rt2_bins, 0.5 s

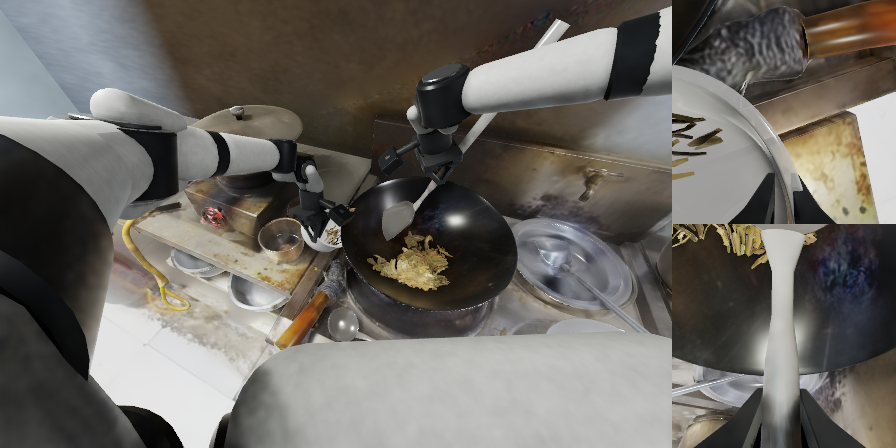R 504 -171 344, 8 -36 -93, 100 5 7, 16. L 484 112 181, -34 1 -94, -71 66 26, 7. Base. Camera 65 55 678, 68 0 -73, -3 -100 -3

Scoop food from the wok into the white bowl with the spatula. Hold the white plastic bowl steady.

0 124 89 117 105 123 124 255 129 128 128 128 128 127 255 128 128 128
